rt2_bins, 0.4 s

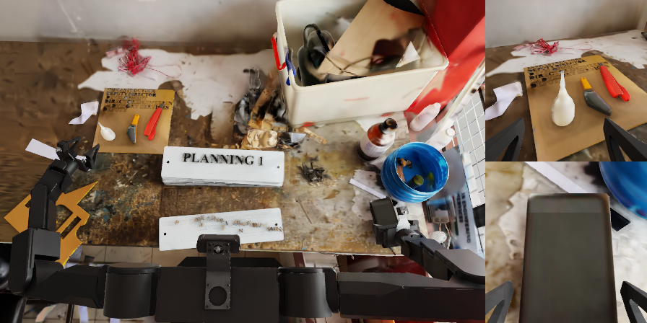R 230 -563 47, 57 11 -81, 17 -99 -1, 99. L 489 496 123, 90 -35 -25, -36 -93 0, 75. Camera -7 -44 1234, 37 -1 -93, 1 -100 1

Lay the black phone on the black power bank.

0 128 132 168 127 128 128 1 128 128 128 128 128 128 63
